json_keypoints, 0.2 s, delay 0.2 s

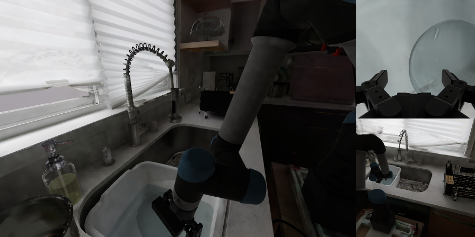R 474 269 -113, 23 -8 -97, 91 -33 24, 85. Camera 334 544 368, 40 -85 -35, -91 -42 -2
{"arm": {"points": [446.9, 279.2, 3.0, 426.5, 286.9, -126.1, 522.2, 252.0, -100.6]}}

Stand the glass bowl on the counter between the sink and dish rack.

{"arm": {"points": [449.9, 278.2, -10.3, 438.4, 282.3, -137.0, 515.9, 254.1, -116.4]}}
